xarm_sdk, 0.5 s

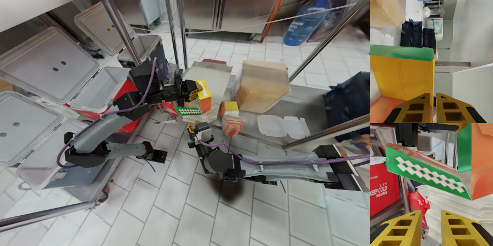R 112 45 328, 88 47 5, 47 -88 -1, 15. L 206 36 433, 40 -91 -11, 2 -11 99, 2. Camera -84 9 716, 45 17 -88, 18 -98 -10
right.set_servo_cartesian([112.5, 44.6, 327.5, -12.5, -87.3, -139.5])
right.set_gripper_position(140)
left.set_servo_cartesian([205.9, 35.7, 432.7, 96.4, -1.2, 23.4])
left.set_gripper_position(16)

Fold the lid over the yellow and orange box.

right.set_servo_cartesian([151.8, -25.4, 313.5, -185.8, -81.7, 31.6])
right.set_gripper_position(259)
left.set_servo_cartesian([228.8, 88.0, 437.9, 100.8, -8.2, 33.2])
left.set_gripper_position(0)
